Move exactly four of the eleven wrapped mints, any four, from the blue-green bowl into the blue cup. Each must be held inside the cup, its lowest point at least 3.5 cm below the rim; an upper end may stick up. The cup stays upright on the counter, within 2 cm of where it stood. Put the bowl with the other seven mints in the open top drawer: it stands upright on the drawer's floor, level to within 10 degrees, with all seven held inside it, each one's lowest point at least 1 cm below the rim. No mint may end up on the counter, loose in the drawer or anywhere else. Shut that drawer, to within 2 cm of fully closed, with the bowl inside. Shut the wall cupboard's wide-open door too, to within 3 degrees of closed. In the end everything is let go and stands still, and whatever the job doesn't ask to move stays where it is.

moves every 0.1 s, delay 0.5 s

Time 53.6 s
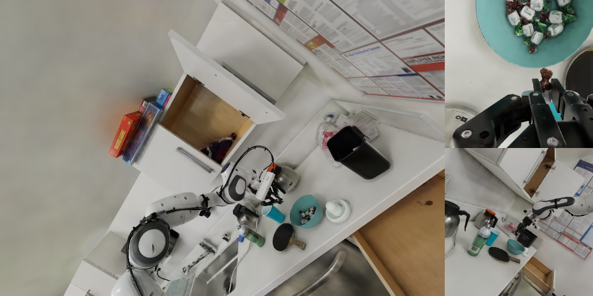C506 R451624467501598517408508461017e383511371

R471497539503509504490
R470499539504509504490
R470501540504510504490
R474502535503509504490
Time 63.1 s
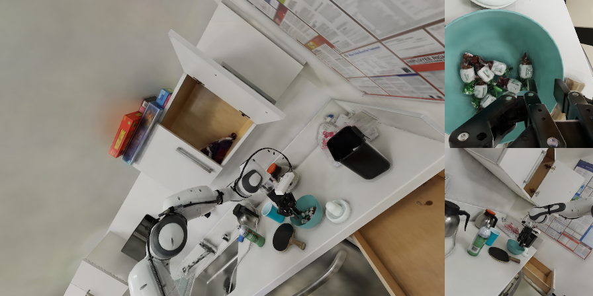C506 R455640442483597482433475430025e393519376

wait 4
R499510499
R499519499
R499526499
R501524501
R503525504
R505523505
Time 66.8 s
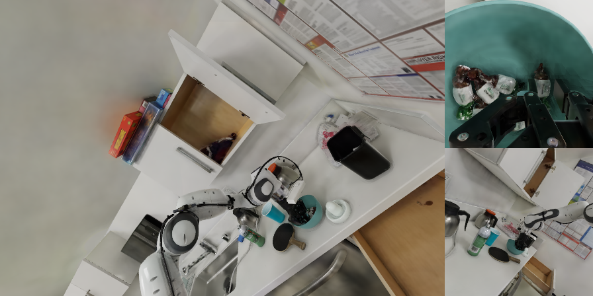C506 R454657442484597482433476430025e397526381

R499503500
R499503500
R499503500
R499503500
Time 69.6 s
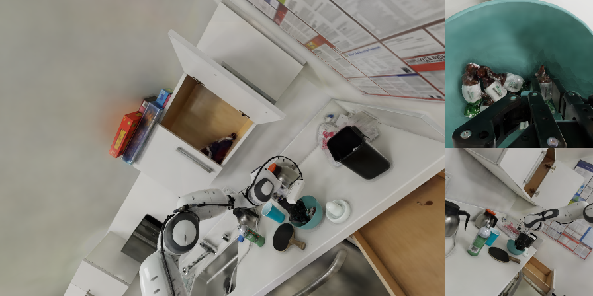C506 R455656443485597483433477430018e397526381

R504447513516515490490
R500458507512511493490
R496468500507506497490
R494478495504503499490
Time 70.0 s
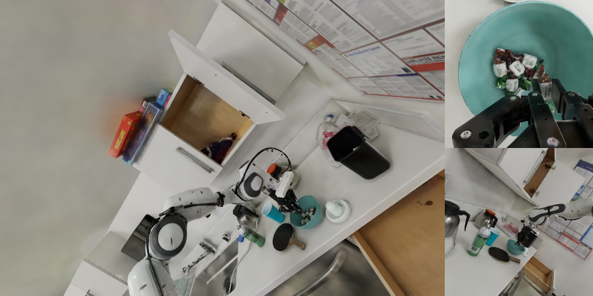C506 R459640450493600496423492436018e392518376

R495483495503502499490
R496484495
R496483496
R496483496
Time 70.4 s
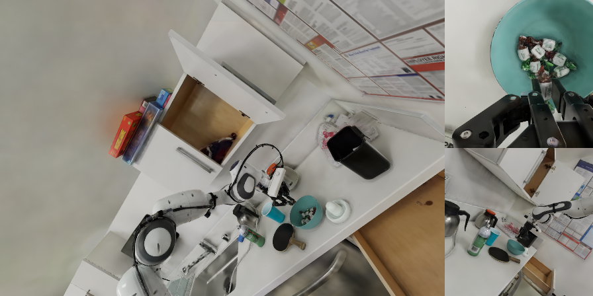C506 R462631456502600509416507446018e388513371

R497487496
R498493497
R499499498
R500503500
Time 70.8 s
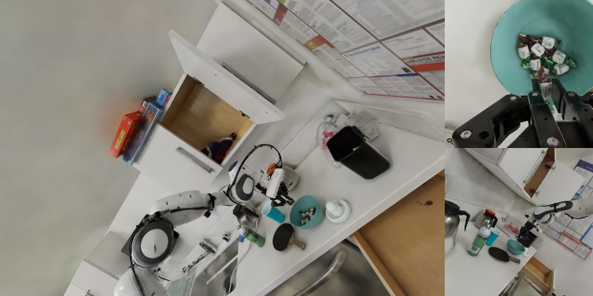C506 R462630455503599511415508448018e387512370

R501504501
R501503502
R502502502
R502502502
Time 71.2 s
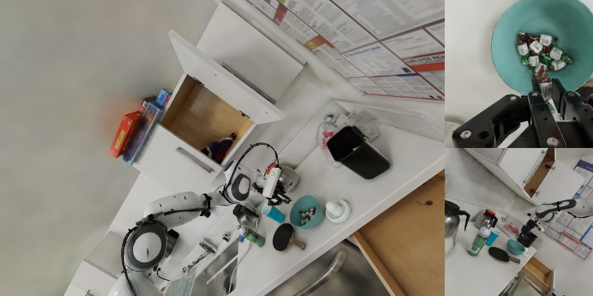C506 R461625454504599513415510449018e385509368

R503502502
R503502502
R503502502
R503501503
R502500503
R502500502
hold
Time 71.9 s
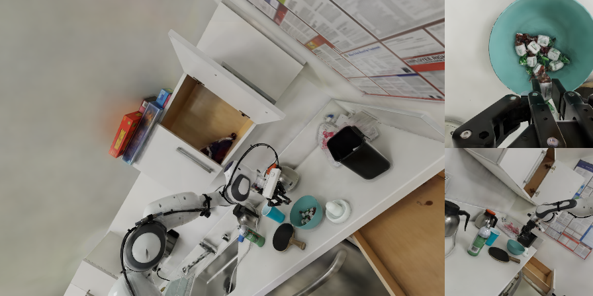C506 R460625454504599513415510449018e384509367

hold
hold
hold
hold
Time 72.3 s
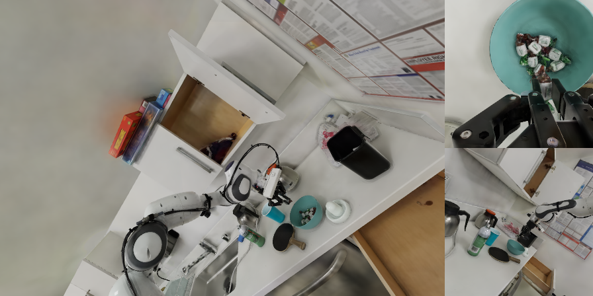C506 R460626454504599513415510449018e385509368

R490498511501503502490
R481496523502505503490
R473495534503508504490
R469495540503510504490
R467496541503512505490
R468496540502512505490
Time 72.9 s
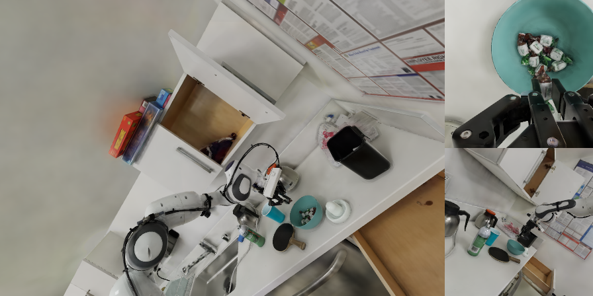C506 R461626455504599513415510449018e385510368

R470496540502513505490
R471496539502513505490
R471496539503513505490
R470496539503513505490
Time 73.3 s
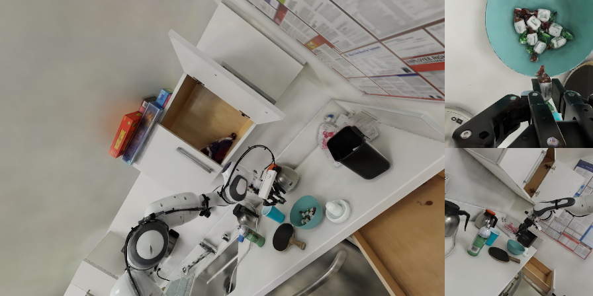C506 R455624462502599516413510452018e384510370

R470496540503513505490
R471496540503513505490
R471498541503513505490
R472499542503513505490
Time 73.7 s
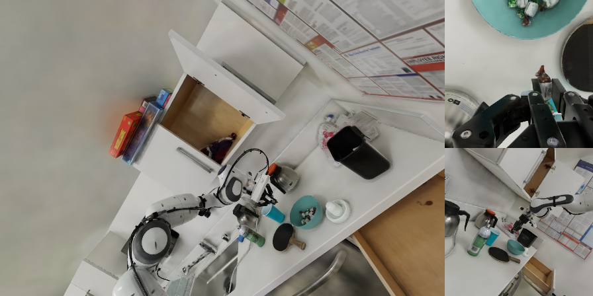C506 R445623474500598519408508461018e382511373

R475501538503513504490
R481514530503510503490
R486526523502508502490
R493535514502507501490
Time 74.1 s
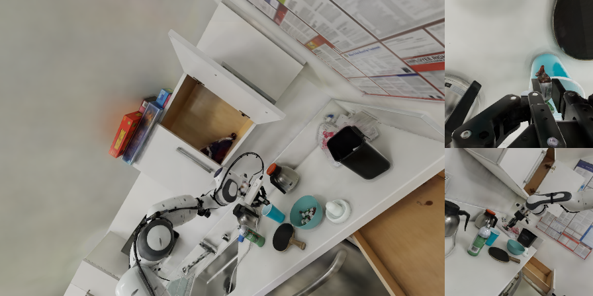C506 R435621487497597523404504471018e380513377

R497537509501506501490
R499532505501505501490
R500520504501504501490
R499515504502503500490
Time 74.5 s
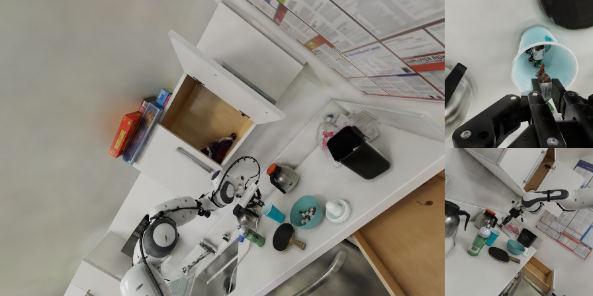C506 R427622497495597526402501479018e379516382

R499511504502503500490
R498511503502503500490
R498511502
R498511502
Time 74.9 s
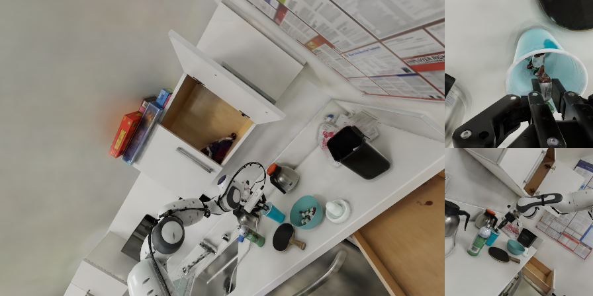C506 R425632498495597526402500482018e380519386

R498511501
R498510501
R498509501
R497506501
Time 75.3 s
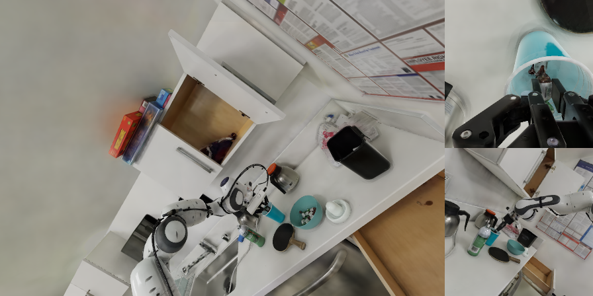C506 R426637499495597526402500483018e381521387

R497503501
R497501501
R498500501
R498500501
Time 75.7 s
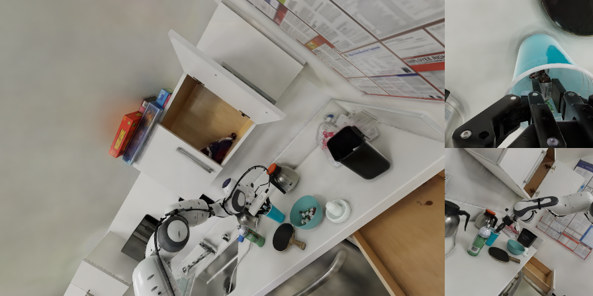C506 R426640499496597526401500483018e382523388

R498501499
R498501498
R499501497
R500499498
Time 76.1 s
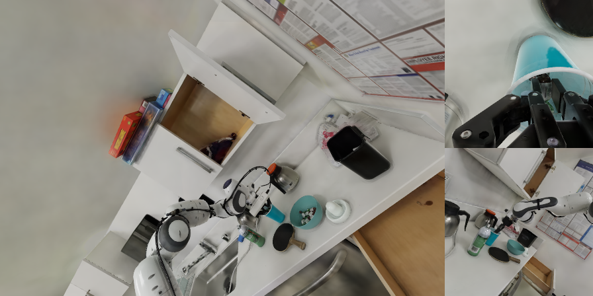C506 R426641499496596526401500483018e382523389

R500499498
R499499498
R499499498
R499499498
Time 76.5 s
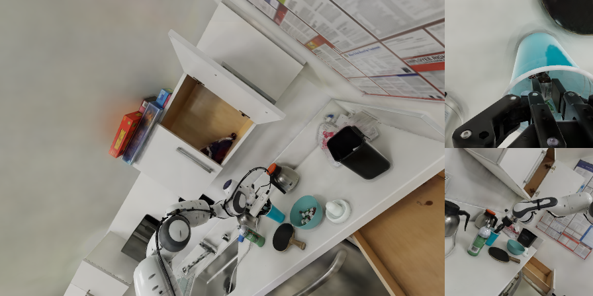C506 R425641500496596527401500484018e382523389

R499499498499499500514
R499499498499499500508
R499499498499499500508
R500499498
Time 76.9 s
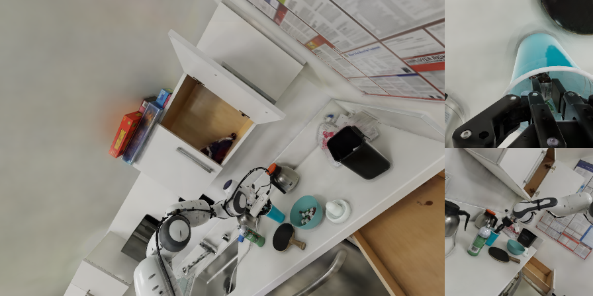C506 R425641500496596528401500485018e382523389

R500499498
hold
hold
hold
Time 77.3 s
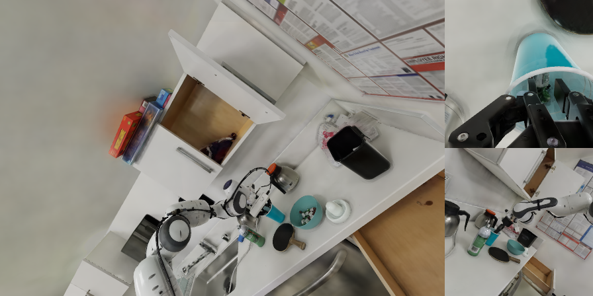C506 R425641500496596528401500485026e382523389

hold
hold
R501480499
R501460500
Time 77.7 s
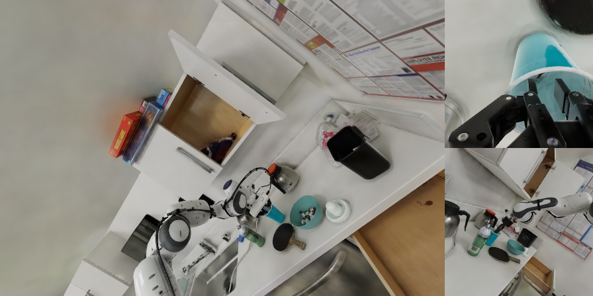C506 R425641499496596528401500485026e382523389

R503445495500501499510
R505437490499503499510
R509456476496507497507
R513478464494510496500
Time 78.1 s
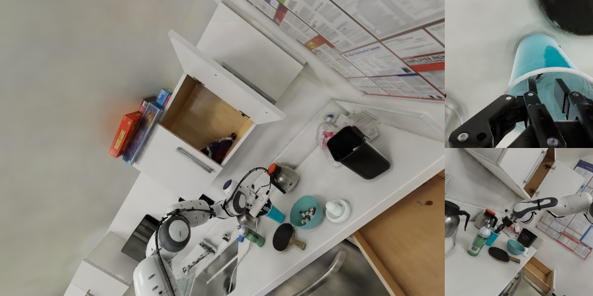C506 R425641499496596527401500484026e382523388

R514498455492513495500
R508506466494510497500
R507509466494510496500
R509508465494511496500
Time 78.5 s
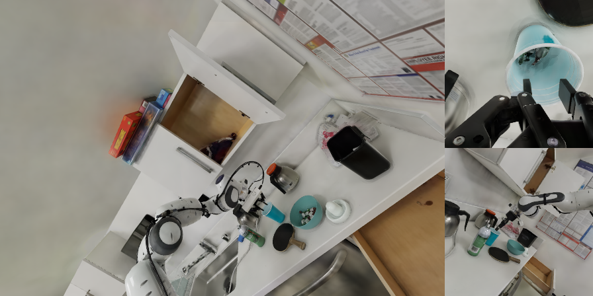C506 R426626498496596526401500484036e380517383

R512508460493512495500
R509505469495510495500
R509508469495510495500
R509512468495511495500
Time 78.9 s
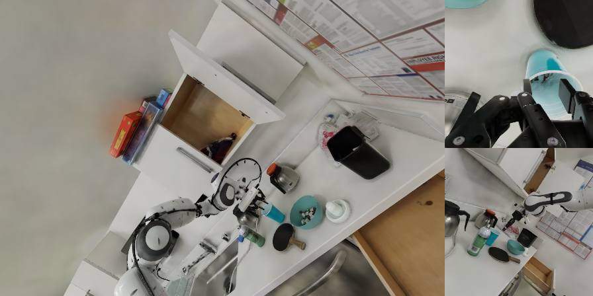C506 R431623486502598519400503494036e377512377

R510516467495512494500
R508514474496510495500
R507514480497509495500
R506513487498508495500
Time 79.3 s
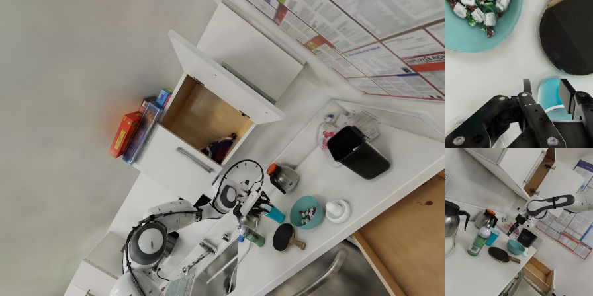C506 R435626474508599511400507503036e376510375

R506513491499507495500
R506512494500506496500
R507510497501505496500
R507509500501504496500
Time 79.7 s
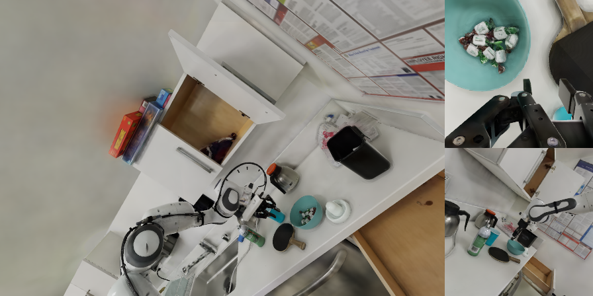C506 R438631463512599502401512512036e375509373

R507508502501504496500
R506508504501503496500
R506509505502503496500
R507510505502503496500
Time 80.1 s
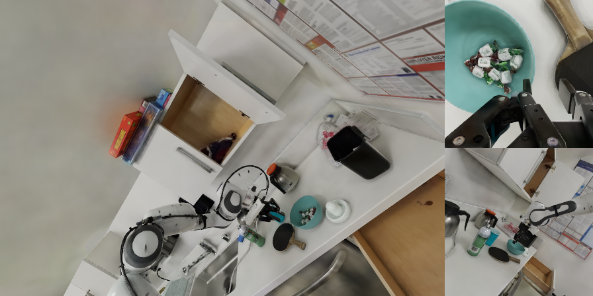C506 R438635458514599497403515517036e374509373

R507509507502502497500
R506507509502502497500
R506505511502501497500
R506504512503501497500
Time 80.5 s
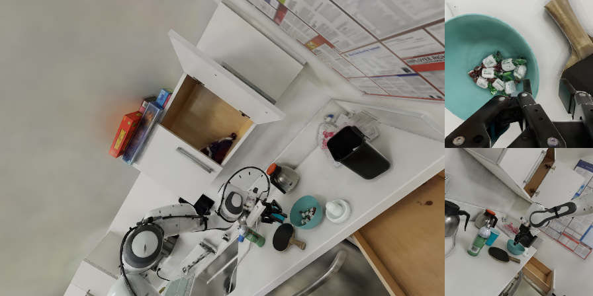C506 R439637454516599494404517521036e374509373

R506504512503501497500
R506504512503501497500
R505504510
R503503508
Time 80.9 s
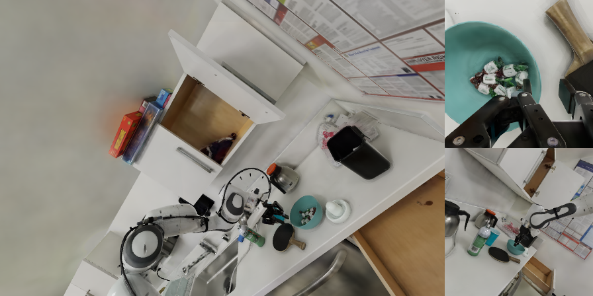C506 R440638452516598493404517522036e374509374

R503502506
R503500504
R503499502
R502498501
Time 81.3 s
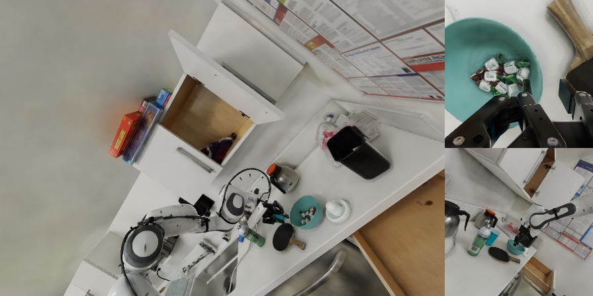C506 R440638454518598495404518523036e374509374

hold
hold
hold
R499500498
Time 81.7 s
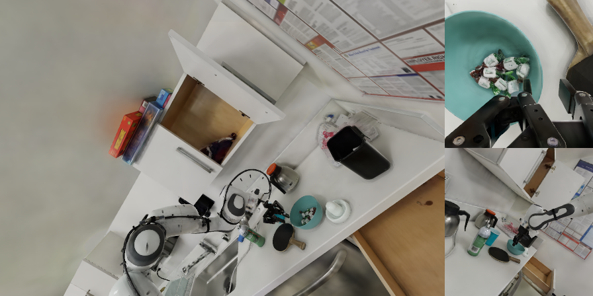C506 R441639455519598496405519524036e374510376

R499500498
R499500498
R499500498
R499500498
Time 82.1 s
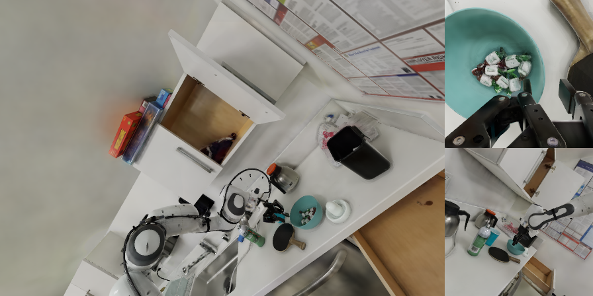C506 R441639456519598496405520524036e374510376

R499500498
R500510498
R501517498
R502522498
R503519499
R505517502
R505514503
R505512503
R505511504
R504511504
R504511504
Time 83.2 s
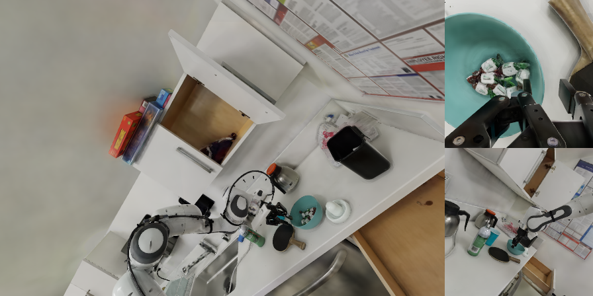C506 R441644454519598494405520523036e375512378

R504511505
R504508505
R504505505
R503502505
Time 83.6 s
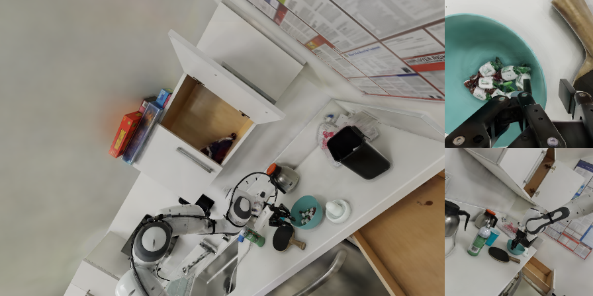C506 R442647454519598493405520523036e376513380

R503501506
R502501505
R500501504
R499501503
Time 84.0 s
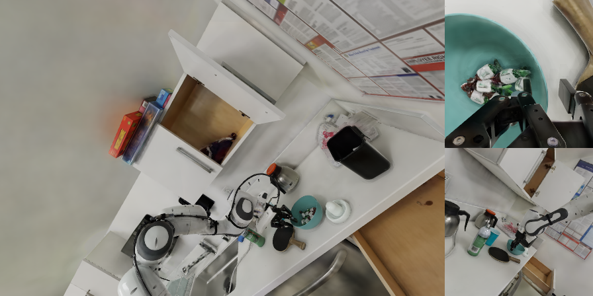C506 R442650454519598493405520523036e377514381

R498501502
R498500501
hold
hold
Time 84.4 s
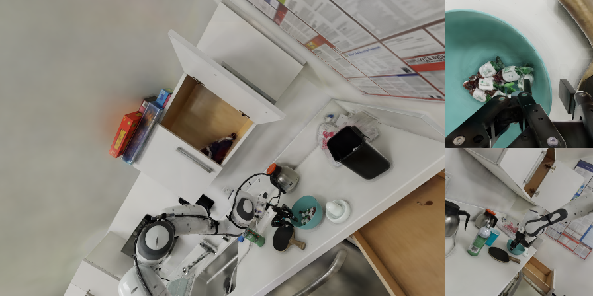C506 R443650454520598495405520523036e377515381

hold
R500500499500499500464
R500500499500499500464
R500500499500499500468
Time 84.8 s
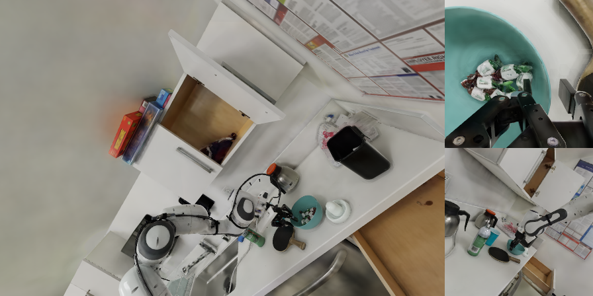C506 R443651455519598496405520524036e377515382

R500500499499499500478
R500500499499499500488
hold
hold
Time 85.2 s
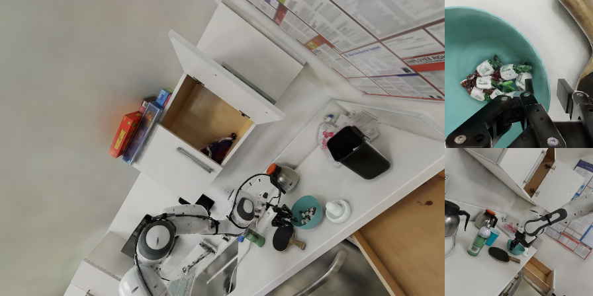C506 R443651455519598496405519524027e377515382

hold
hold
hold
hold
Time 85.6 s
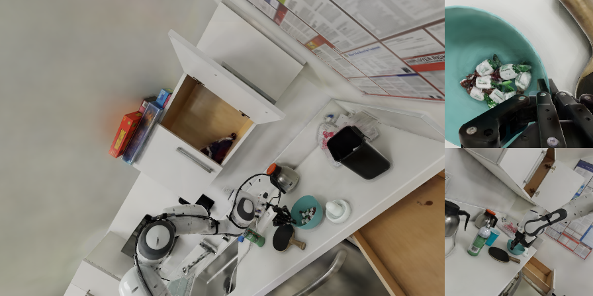C506 R443651455519598496405519524004e377515382

hold
R500487499
R500474499
R500462499
R499451498
R497446494
R495446489
R492448479
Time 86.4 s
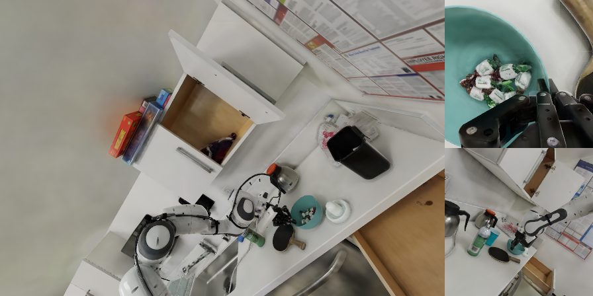C506 R443650455519598496405520523004e377515381

R490451471
R491465472
R492477477
R493488484
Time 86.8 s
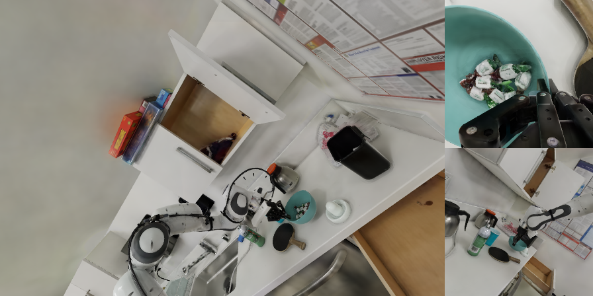C506 R444642456519598496405519523004e376512378

R494494488
R495496491
R496495492
R497494494
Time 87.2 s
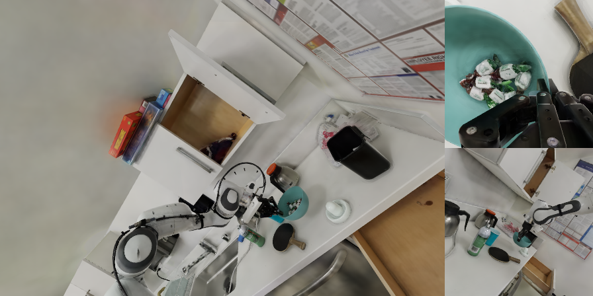C506 R443628452518598496405519524004e373506369

R498494495
R499495497
R499498498
hold
